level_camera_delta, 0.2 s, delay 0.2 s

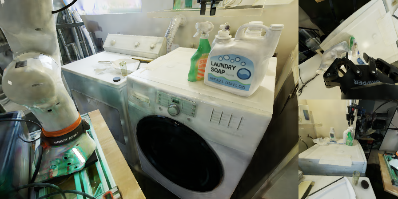R 234 55 687, 1 100 -1, -29 2 96, 63. Camera 429, -4 56 83, 100 7 0

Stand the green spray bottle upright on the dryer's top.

R500499503501500501501
